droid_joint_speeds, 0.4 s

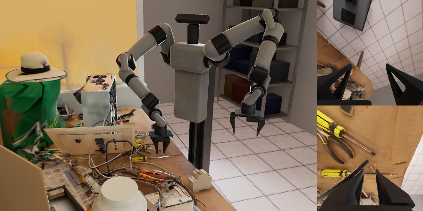R joints -60 13 -84 -87 -76 -57 -41, 372 49 29, 4 3 -100, -76 65 -1, 29. L joints -31 129 -51 -135 -55 -43 -19, 239 392 170, 0 0 -100, -37 93 0, 89. Torso joints 651. Base. Camera 1388 789 713, -76 -56 -34, -59 80 0

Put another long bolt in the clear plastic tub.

[0.06, -0.04, 0.01, 0.07, -0.06, -0.01, 0.03, 0.67, 0.00, 0.00, 0.00, 0.00, 0.00, 0.00, 0.00, 0.01, 0.000, 0.000, 0.000, 0.000]
